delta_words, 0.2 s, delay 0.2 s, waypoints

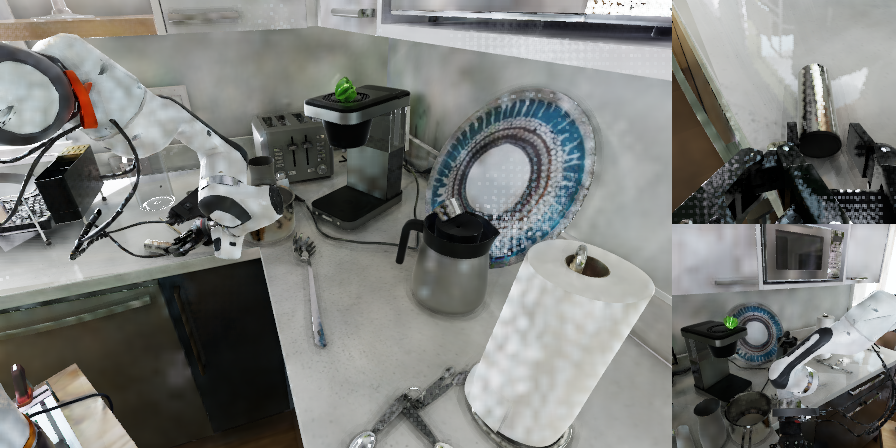R -434 524 760, -86 47 19, 21 0 98, 41. Camera 548, -1 52 85, 100 3 0

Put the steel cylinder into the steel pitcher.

R near 2 tipaway 0 close 40
